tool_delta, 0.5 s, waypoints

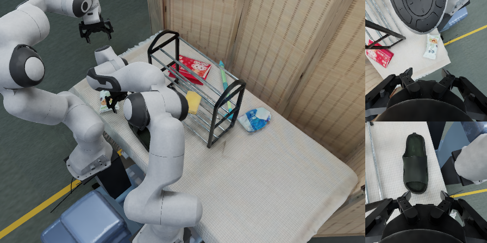R -291 1207 840, 16 94 -30, -88 0 -48, 85. L -387 955 1053, 0 100 -1, -96 0 -27, 85. Camera 1299, 0 85 53, 100 0 0

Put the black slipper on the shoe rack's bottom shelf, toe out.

R503500500500500500458 L500500500500500500500
